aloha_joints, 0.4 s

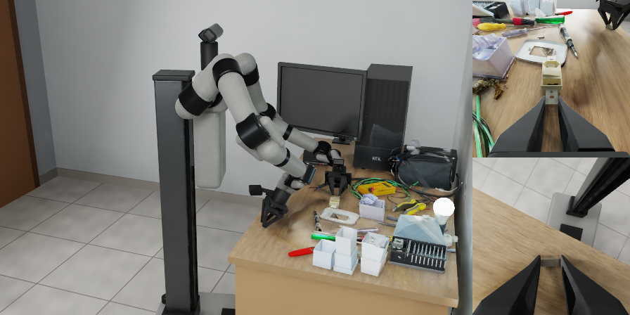R joints -45 46 -81 -95 -40 -56 -68, 236 -148 17, -47 -11 -88, -23 97 0, 31. L joints -16 28 -22 -65 3 -24 -80, 492 95 20, -12 -86 -50, -99 15 -1, 19. Torso joints 615. Base. Camera 322 -1732 829, -11 93 -34, 99 12 0
[-0.283, 0.482, -0.379, -1.128, 0.047, -0.415, -1.395, 0.21, -0.790, 0.798, -1.416, -1.667, -0.701, -0.977, -1.190, 0.34, 0.615, 0.000, 0.000, 0.000]

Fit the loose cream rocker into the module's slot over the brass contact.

[-0.283, 0.482, -0.379, -1.128, 0.047, -0.415, -1.395, 0.16, -0.790, 0.798, -1.416, -1.667, -0.701, -0.977, -1.190, 0.21, 0.615, 0.000, 0.000, -0.001]
